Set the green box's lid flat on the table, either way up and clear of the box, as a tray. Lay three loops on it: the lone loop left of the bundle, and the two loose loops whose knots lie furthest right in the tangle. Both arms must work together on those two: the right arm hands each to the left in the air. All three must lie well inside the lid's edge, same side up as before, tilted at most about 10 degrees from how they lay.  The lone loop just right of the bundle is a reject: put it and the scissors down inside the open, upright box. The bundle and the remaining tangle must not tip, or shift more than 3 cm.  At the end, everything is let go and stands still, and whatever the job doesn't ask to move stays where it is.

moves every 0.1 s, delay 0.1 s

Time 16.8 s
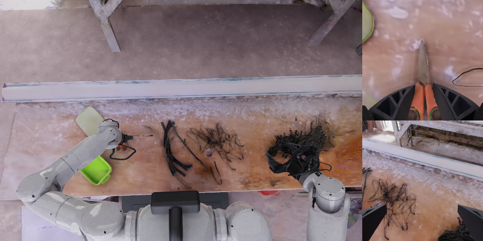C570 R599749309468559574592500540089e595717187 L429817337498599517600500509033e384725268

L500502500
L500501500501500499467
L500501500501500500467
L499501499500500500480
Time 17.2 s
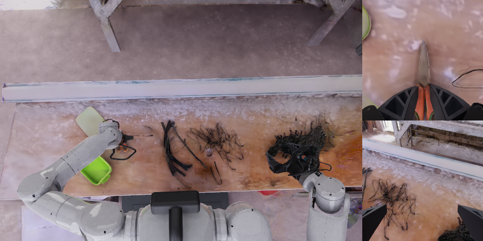C570 R599749309468559574592500540089e595717187 L429817337499598517600500509022e384725268

L500501499500500500480
L500498499500500500480
L500495499
L500489500
L500484502
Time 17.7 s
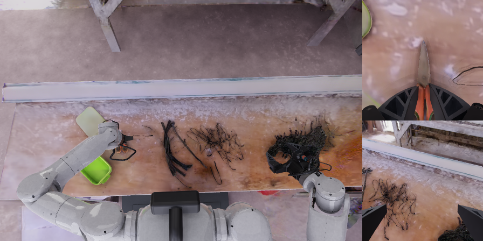C570 R599749309468559574592500540089e595717187 L429817336499599517600500509022e384724267

L500480504
L499480504
L499483504
L500486503
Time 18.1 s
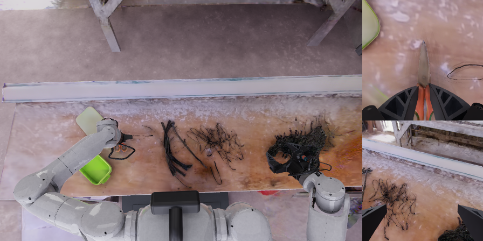C570 R599749309468559574592500540089e595717187 L429810336499599516600500509022e383722267

L500491502
L500495503
L499497502
L500498502
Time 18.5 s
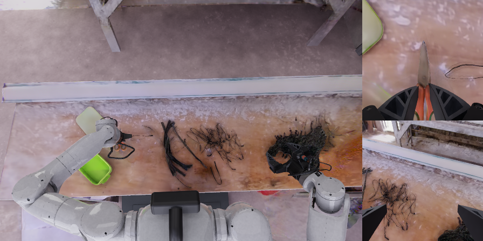C570 R599749309468559574592500540089e595717187 L429808336499599517600500509022e383721266

L500498502
L500498502
L500498502
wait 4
L499488499
L499477499500499500490
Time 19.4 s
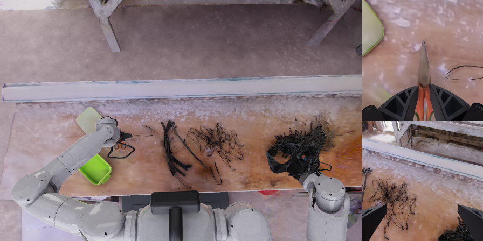C570 R599749309468559574592500540089e595717187 L429807336499599517600500509022e382720265

L485469485501489500490
L471468469501479500490
L456481455500472500490
L451493449500468500490
